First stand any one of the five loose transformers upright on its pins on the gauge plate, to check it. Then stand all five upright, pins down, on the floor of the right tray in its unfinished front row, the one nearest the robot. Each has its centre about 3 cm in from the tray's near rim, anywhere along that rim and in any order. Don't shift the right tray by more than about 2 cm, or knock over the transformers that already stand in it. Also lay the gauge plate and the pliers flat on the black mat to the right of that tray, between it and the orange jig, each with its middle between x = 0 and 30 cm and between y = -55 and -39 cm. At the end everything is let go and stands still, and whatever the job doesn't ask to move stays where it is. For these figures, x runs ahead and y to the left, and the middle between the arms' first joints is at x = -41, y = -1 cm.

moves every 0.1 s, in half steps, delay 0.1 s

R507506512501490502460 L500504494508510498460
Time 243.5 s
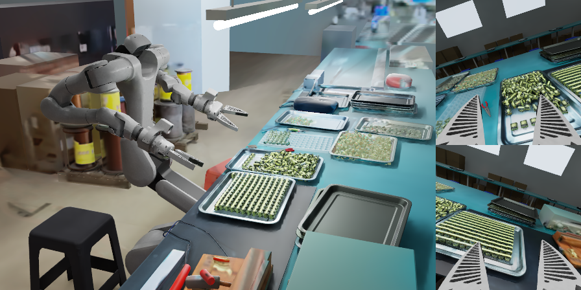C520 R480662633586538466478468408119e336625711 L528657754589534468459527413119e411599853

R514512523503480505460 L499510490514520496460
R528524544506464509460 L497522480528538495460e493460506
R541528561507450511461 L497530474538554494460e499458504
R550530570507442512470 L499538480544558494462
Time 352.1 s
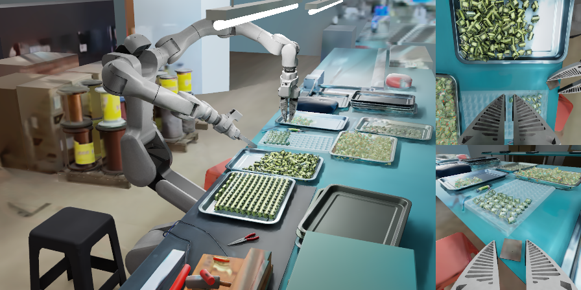C520 R544701795573562528536499407059e458630690 L581663775502600509406499535015e504543790

hold
hold
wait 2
R498500501500500500494
R498500501500500500494
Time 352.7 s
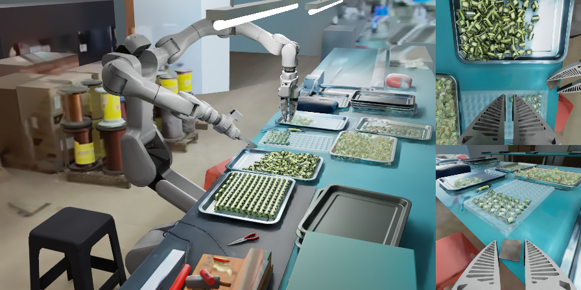C520 R544701794573562528536499407054e458630690 L581663775502600509406499535015e504543790

R497502503
R497502503
R497502503
R497500503
R497500503500498500493
R497502503500498500493
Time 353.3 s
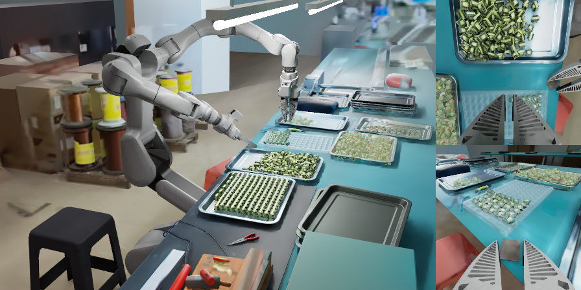C520 R544701794573562528536499407046e458630690 L581663775502600509406499535015e504543790

hold
hold
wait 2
R498500501500500500485
R498500501500500500485
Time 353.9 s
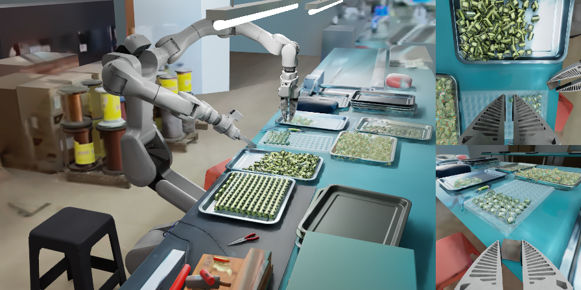C520 R544701795573562528536499407036e458630690 L581663775502600509406499535015e504543790

R498502501500500500492
R500502500500500500493
R500500500500500500493
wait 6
R500484500
R500466500
R504456499
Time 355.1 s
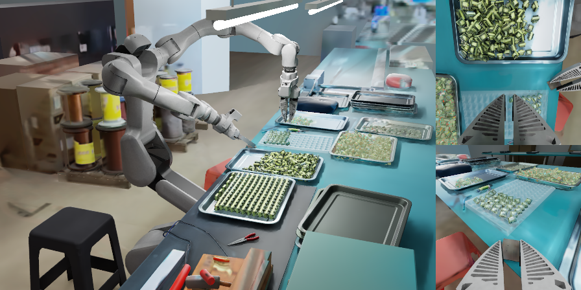C520 R543698795573562528537499407036e459629689 L581663775502600509406499535015e504543790

R508460498e503498497
R508476498e498504501
R503494495
R503496497
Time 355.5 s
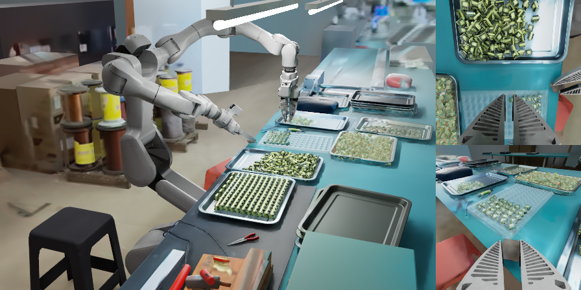C520 R543694795573562528537499407036e460629689 L581663775502600509406499535015e504543790

R504494499
R504494499
R504494499
R504494499
R502496499
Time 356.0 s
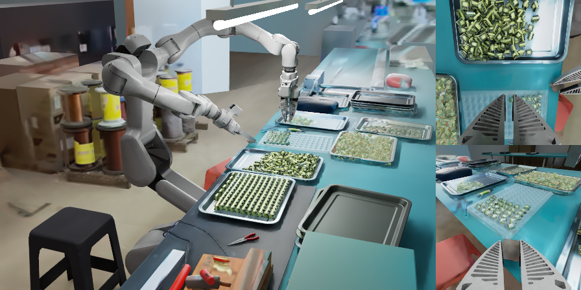C520 R543694795573562528537499407036e460629689 L581663775502600509406499535015e504543790

hold
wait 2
R499478498
R499456496
R501436465496498509490
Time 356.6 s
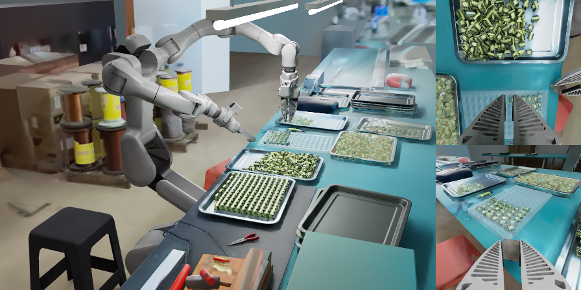C520 R542691795572563528536500407035e463623685 L581663775502600509406499535015e504543790

R511410433491494513490
R524420394486490518490e559382410
R523452368480488526490
R526464356479488528490
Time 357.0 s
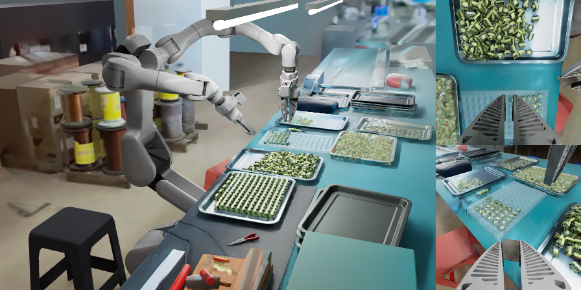C520 R542678777559576527543499410035e473604673 L581663775502600509406499535015e504543790

R521464356481488530490
R516468351484490527490
R512470350485492523490e498420432
R502478346488496518490e490436422
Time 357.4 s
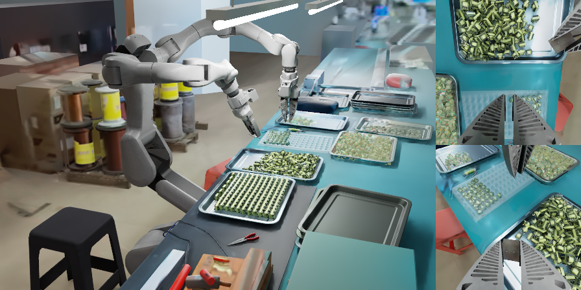C520 R543673750540589522551498414035e474589657 L581663775502600509406499535015e504543790

R497480343489500513490
R482492339494504508490
R473496337497504503490
R465504331499508498490
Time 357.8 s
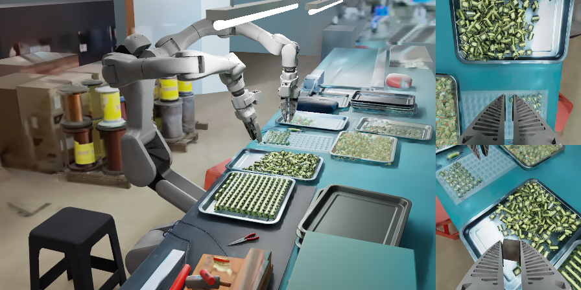C520 R540671719535592517551496414035e467583637 L581663775502600509406499535015e504543790

R463506332503510495490
R458512333506512490490e377542363
R450516337507514488490e353558376
R441524340509516487490
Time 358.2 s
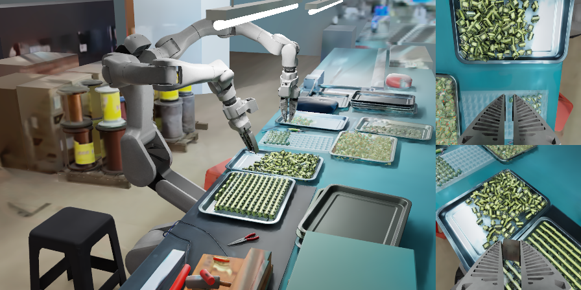C520 R535671691542589517547494412035e449586615 L581663775502600509406499535015e504543790

R441524342510516485490
R444520343510518485490
R443520341510518485490
R443518341510516485490
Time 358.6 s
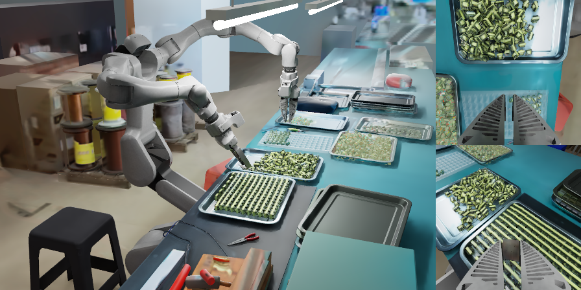C520 R524674656556581517537494407035e412594600 L581663775502600509406499535015e504543790

R463516394507514494490
R494496446505510497490
R482500447502504493490
R487492450503504487490e431440521
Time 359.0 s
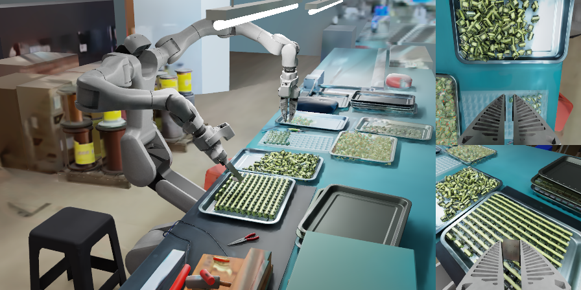C520 R516681642556581517531498405035e393594600 L581663775502600509406499535015e504543790

R498474424500506485490e437444519
R504468414499506488490e444454517
R507466426499504488490e456466514
R514464443497504488490e470478510
